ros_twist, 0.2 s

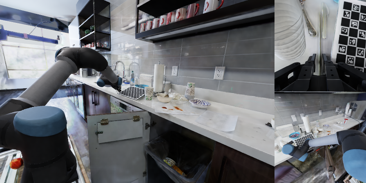R 646 635 26, 65 4 -76, 20 -97 12, 14. Camera 18 -424 294, 63 75 -22, 77 -64 3

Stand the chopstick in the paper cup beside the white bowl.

twist: {linear: {x: 0.000, y: 0.000, z: -0.008}, angular: {x: 0.00, y: 0.00, z: 0.00}}
gripper: {position: 0.014}
